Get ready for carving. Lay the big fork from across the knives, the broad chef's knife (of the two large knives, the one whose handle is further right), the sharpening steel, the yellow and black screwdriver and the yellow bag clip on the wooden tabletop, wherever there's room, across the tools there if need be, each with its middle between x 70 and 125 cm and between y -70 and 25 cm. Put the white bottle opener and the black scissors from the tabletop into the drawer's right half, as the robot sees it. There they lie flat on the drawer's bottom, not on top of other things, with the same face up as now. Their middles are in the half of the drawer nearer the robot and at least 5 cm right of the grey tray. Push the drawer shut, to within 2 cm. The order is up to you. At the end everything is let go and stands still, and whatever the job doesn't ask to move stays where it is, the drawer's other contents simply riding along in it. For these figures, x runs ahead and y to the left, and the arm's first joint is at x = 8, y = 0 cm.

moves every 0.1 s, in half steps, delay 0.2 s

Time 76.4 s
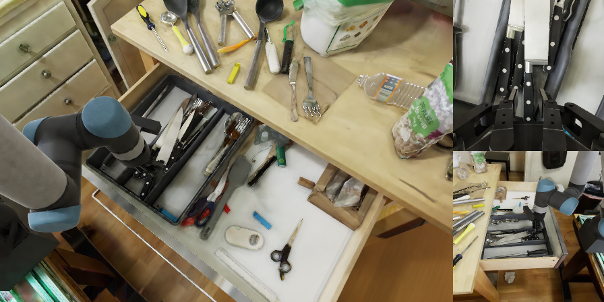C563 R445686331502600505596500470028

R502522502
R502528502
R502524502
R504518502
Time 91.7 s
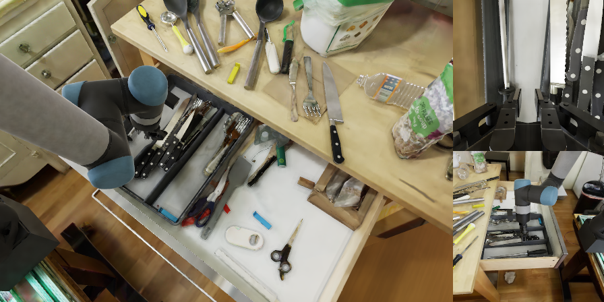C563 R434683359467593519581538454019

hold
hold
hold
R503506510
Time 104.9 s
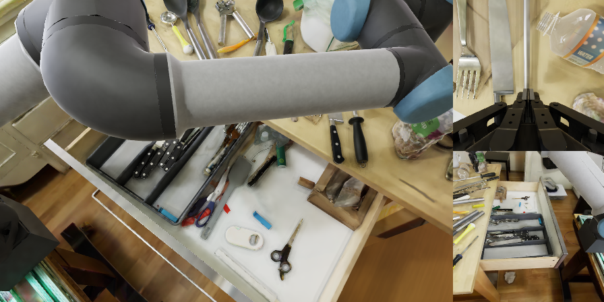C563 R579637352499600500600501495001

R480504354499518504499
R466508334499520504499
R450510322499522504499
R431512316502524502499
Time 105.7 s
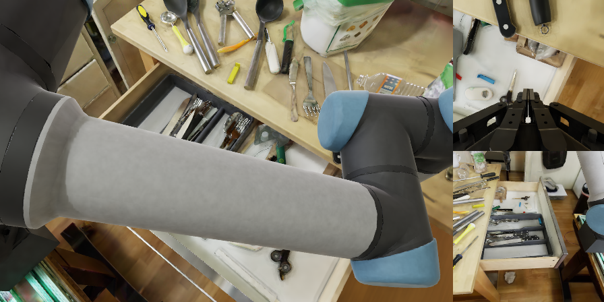C563 R563641295495600501595505470001

R348520362502526502499
R346522382501526504499
R345522404501524504499
R350524425502522502499
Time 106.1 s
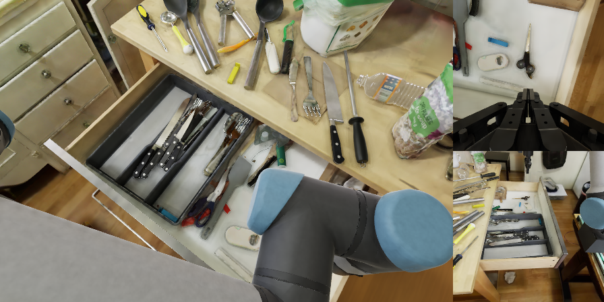C563 R536645267493600503589508454001

R360522442502520502499
R378520458502516502499
R401516471502514502499
R426512483502510500499
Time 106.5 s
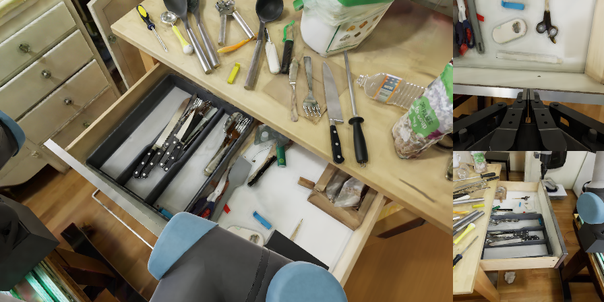C563 R506649252491599506580511442001

R455508490502506500499
R482504498
hold
hold
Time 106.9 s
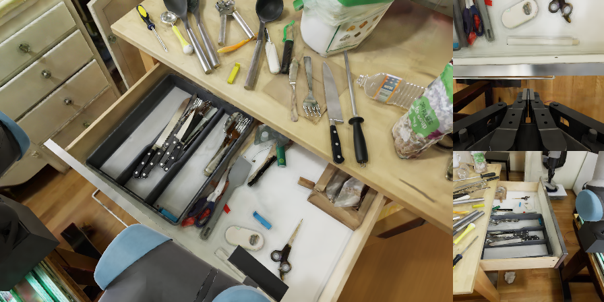C563 R497651250491599507578511438001

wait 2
R492514501504500499499
R467546504515500492499
R436584512530498484499
R412606525542498473499
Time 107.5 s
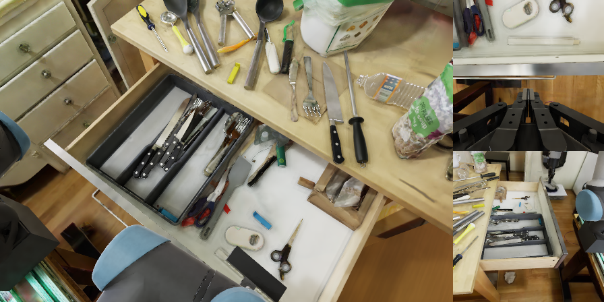C563 R495652250492599509578512438001

R404600540547498462499
R406574555542500453499
R422542561534502452499
R443516555523504459499
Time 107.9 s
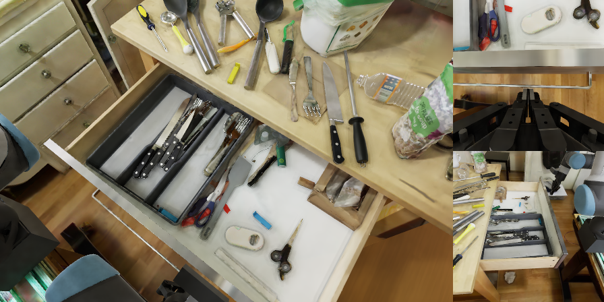C563 R480669255511594534581511442001

R467502536516504472499
R486500516508502487499
R495502505
R498504502
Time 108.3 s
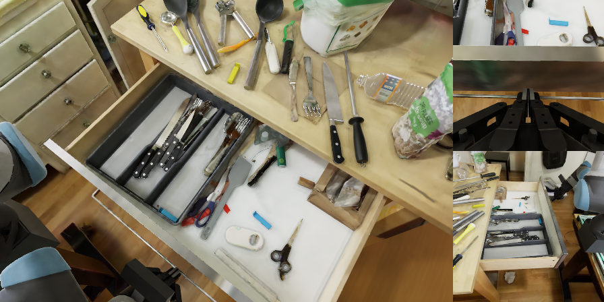C563 R471672264533583546581500442001

R498504502
R498504502
hold
hold
hold
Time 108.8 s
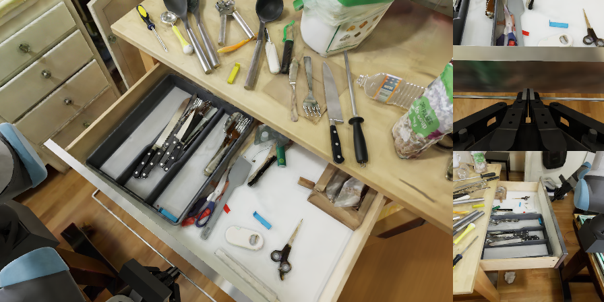C563 R471672264534582546581500442001

hold
R507500509
R514500520
R517500524
R514500518
R510500513
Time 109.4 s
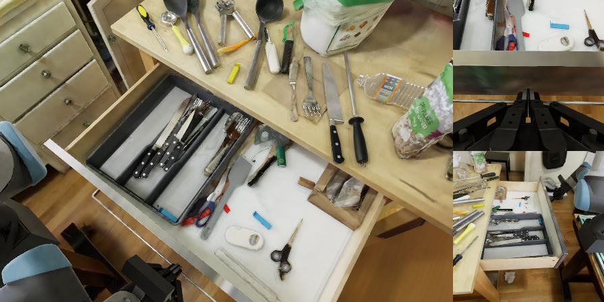C563 R472672266533582547581500442001

R511498511
R511498511
R516498516502500498499
R519500523
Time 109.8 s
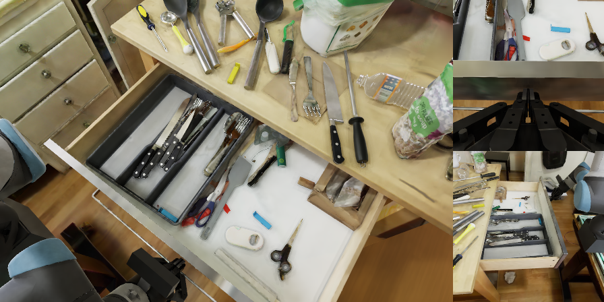C563 R474672269533582547581501441001

R523498529504500497499
R523498529
R523498529505500495499
R523500529504500497499
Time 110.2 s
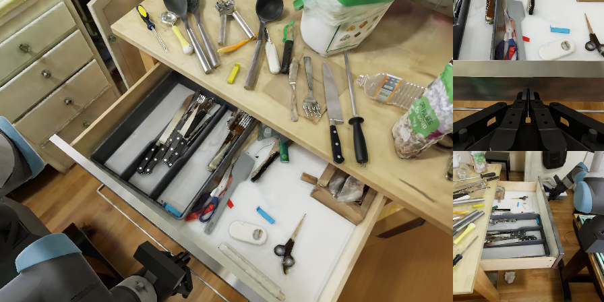C563 R476672273534581548581501441001

R523500529505500495499
R523498529
R523498529504500497499
R521498529506500497499
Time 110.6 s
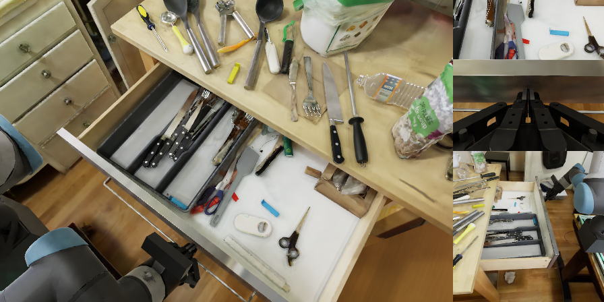C563 R480672278536579549581500441001

R521498529506500497499
R523498529
R522498531504498497499
R522498531505498495499
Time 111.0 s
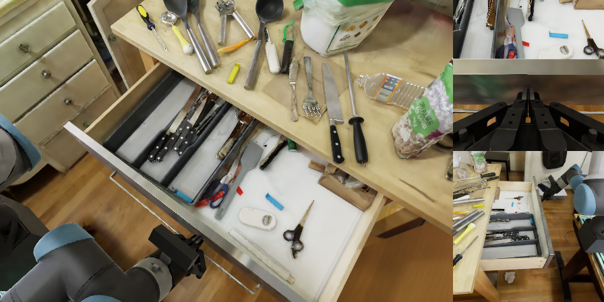C563 R483672282537577552581501441001

R523498529505500495499
R523498529
R523498529504500497499
R523498529504498497499
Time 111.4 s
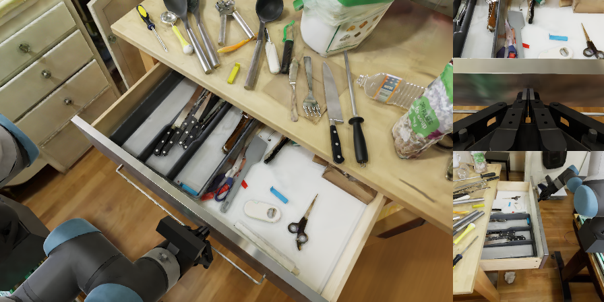C563 R487672287539575553581500441001

R522498531506500497499
R520498531
R521498529504500497499
R523498529504498497499
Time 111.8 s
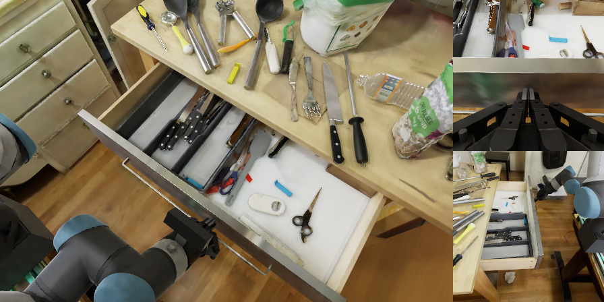C563 R490672292540573555581500441001

R522500531505498495499
R522500531504500497499
R521498529504500497499
R521498529504500497499
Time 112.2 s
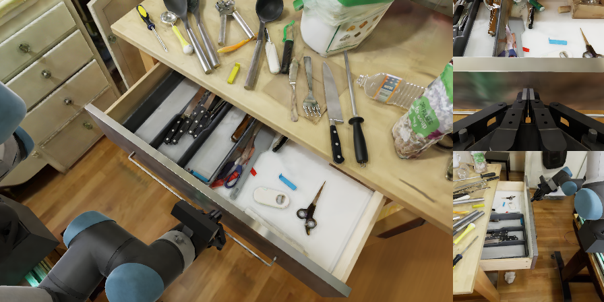C563 R494673297541571557581500441001

R523498529504500497499
R522498531504500497499
R522498531504500497499
R520498531504498497499
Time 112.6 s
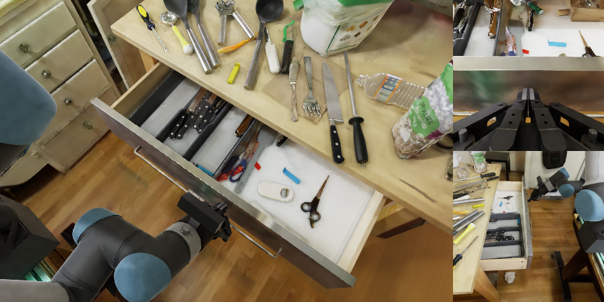C563 R497673302542569558581500441001

R520498531504498497499
R521498529504498497499
R522498531504500497499
R522498531504500497499
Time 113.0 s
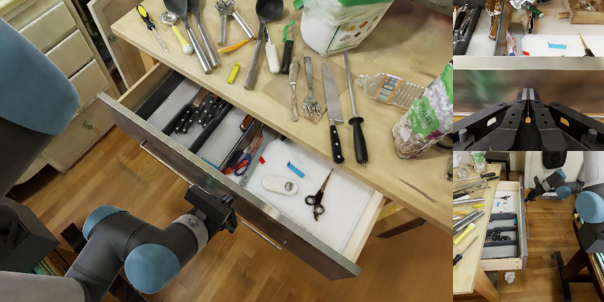C563 R501673307543567560581500441001

R520498531504500497499
R520498531504500497499
R520498531504500497499
R522498531506498497499
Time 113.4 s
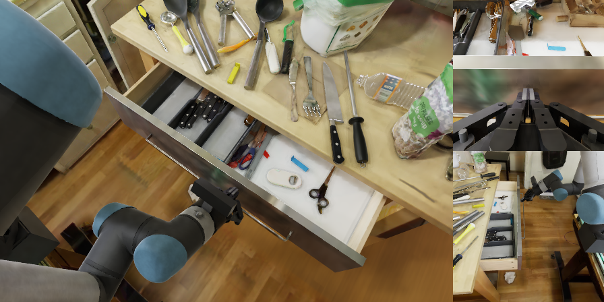C563 R505673312545565561581500441001

R520498531506498497499
R520498531504498497499
R513498522
R513498522502500498499
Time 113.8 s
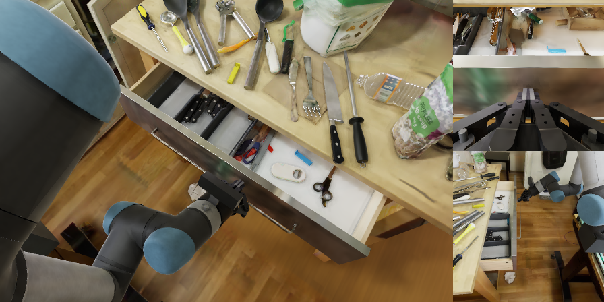C563 R508673317546562564581500441001

R515498524504500497499
R520500531504500497499
R521500529504498497499
R520498531504498497499
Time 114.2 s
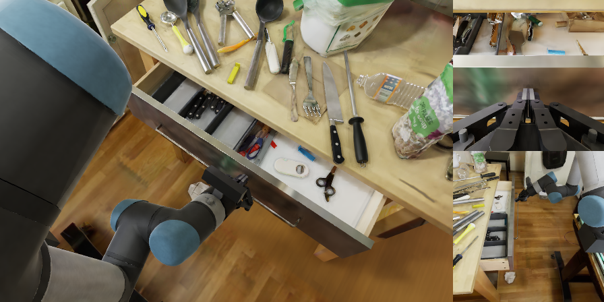C563 R511673320547560564581500441001

R520498531
R520498531504500497499
R520498531
R514498520
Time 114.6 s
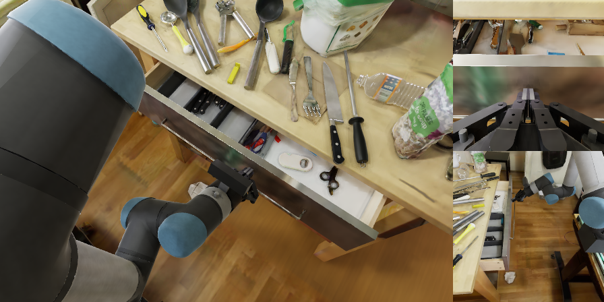C563 R514673325548558566581500441001

R513498522502500498499
R515500524504500497499
R518500531504500497499
R518500531504498497499
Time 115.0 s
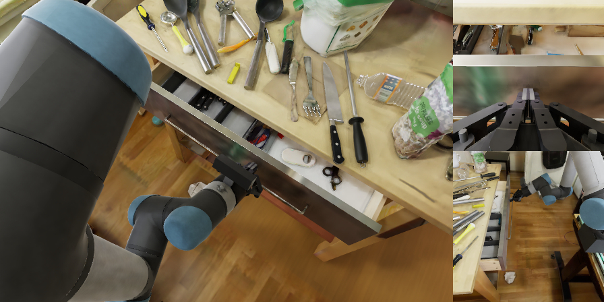C563 R517673329549557567581500441001

R518498531504498497499
R520498531504498497499
R520498531504500497499
R520498531
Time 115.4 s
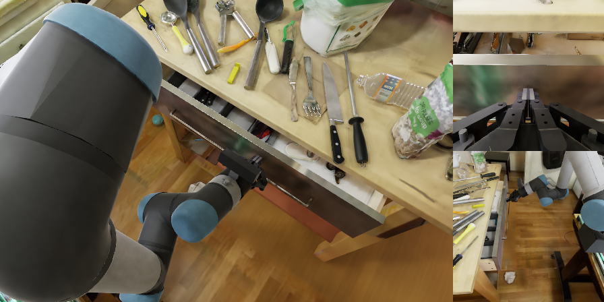C563 R520673334550554568581500441001

R513498522
R513500522502498498499
R515500524
R518500531
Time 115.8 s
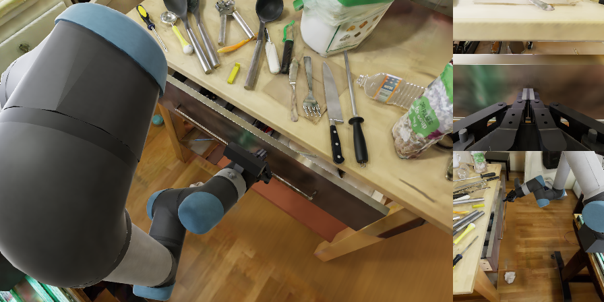C563 R524673338550552569581500441001

R518498531
R518498531
R520498531
R520498531
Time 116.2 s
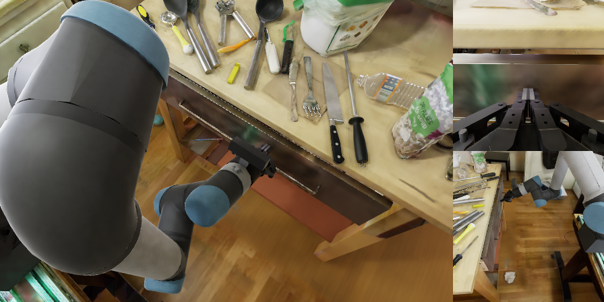C563 R527673343550551570581500441001

R520500531502500498499
R511500522
R506500513
R505498509
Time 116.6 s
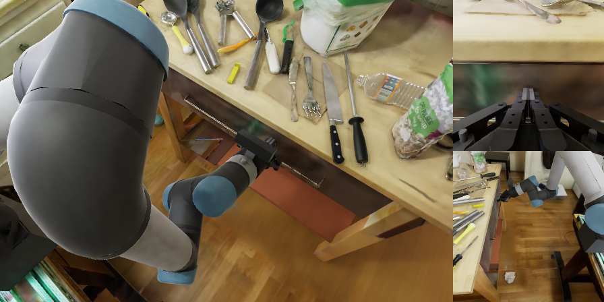C563 R530673347551551570581500441001

R507498509
R505498511
R505500511
R507500511
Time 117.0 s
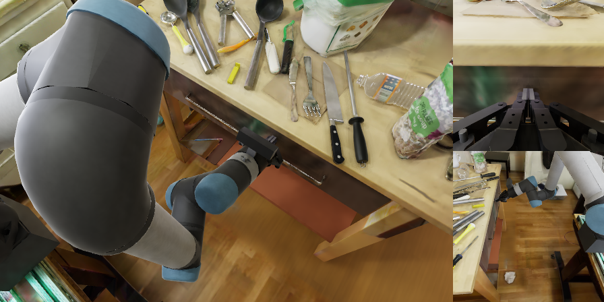C563 R531673349551550570581500441001

R498496498
R488494486
R482492480
R486492482
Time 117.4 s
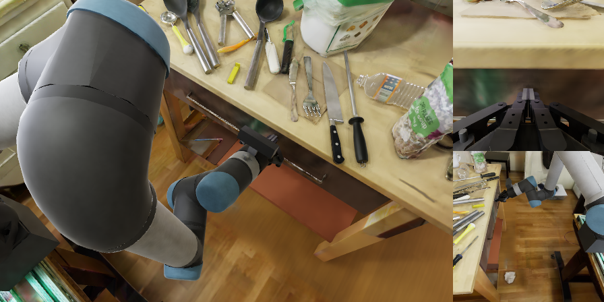C563 R531673349551550570581500441001

R490482483500500500540
R490474483500500500540
R490468483500500500540
R488470482500500498540
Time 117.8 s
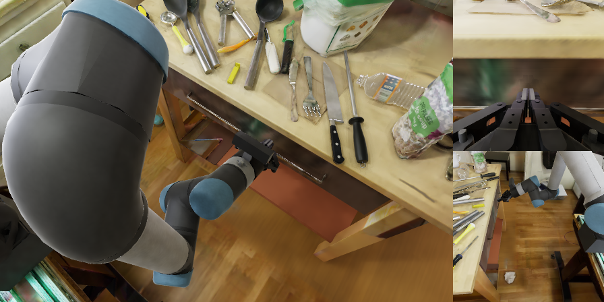C563 R528672345550551570581501441009

R488470482500500498540
R488470482500498498540
R488468482500498500533
R493476489500500500520
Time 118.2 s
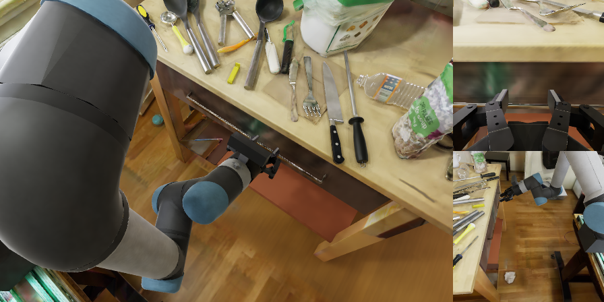C563 R526667342551551570581500441059

R497486496500500498507
R502494500
R500494500
R500496500
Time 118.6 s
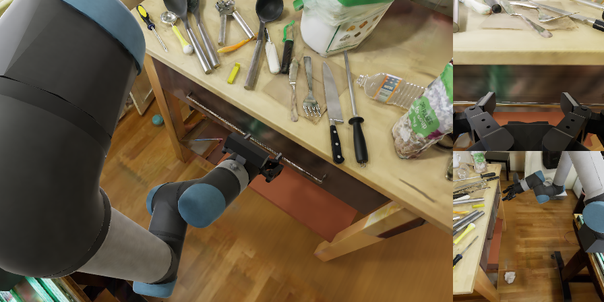C563 R524664340551551570581500442085

R500496500
hold
hold
hold
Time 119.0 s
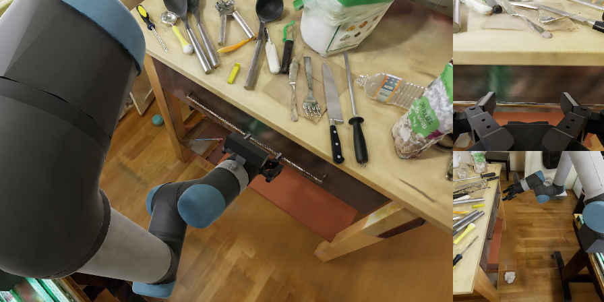C563 R524664340551551570581500442085

hold
hold
hold
hold
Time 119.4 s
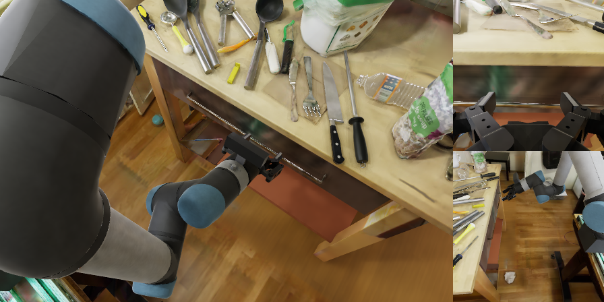C563 R524664340551550570581500442085

hold
hold
hold
hold
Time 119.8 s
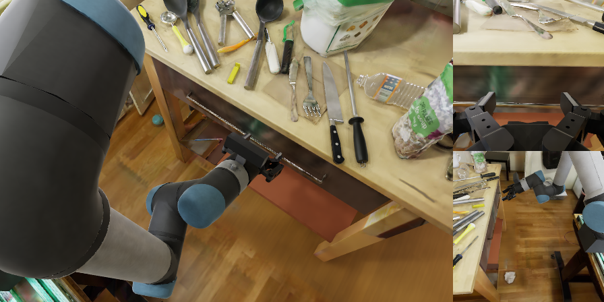C563 R524664340551550570581500442085

done
